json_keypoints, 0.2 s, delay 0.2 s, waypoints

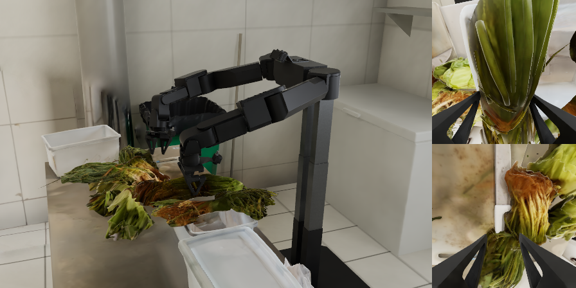R 595 -149 117, 17 25 -95, 90 35 25, 57. L 590 353 177, -6 -12 -99, 5 99 -12, 83. Camera 987 1685 833, -32 -88 -34, -94 34 0
{"right": {"points": [575.1, -178.3, 231.9, 560.7, -162.2, 107.8, 629.9, -135.3, 127.0]}, "left": {"points": [597.4, 367.4, 295.7, 593.2, 404.4, 170.5, 587.7, 301.9, 183.0]}}

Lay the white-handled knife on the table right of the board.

{"right": {"points": [580.8, -158.6, 168.4, 561.2, -144.8, 44.7, 631.7, -119.0, 60.2]}, "left": {"points": [597.5, 370.1, 343.5, 592.7, 407.5, 218.0, 588.4, 303.4, 231.1]}}
